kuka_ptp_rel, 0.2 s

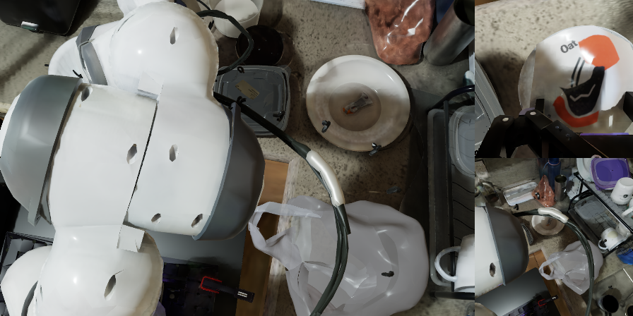R joints 43 25 45 -132 -34 146 38, 519 5 88, 0 0 -100, 26 97 0, 82. Camera 66 -196 1036, 28 3 -96, 12 -99 0

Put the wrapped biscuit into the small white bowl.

PTP_REL {A1 2.21, A2 2.53, A3 -2.81, A4 0.83, A5 -3.10, A6 1.37, A7 2.06}
GRIP(82.3)
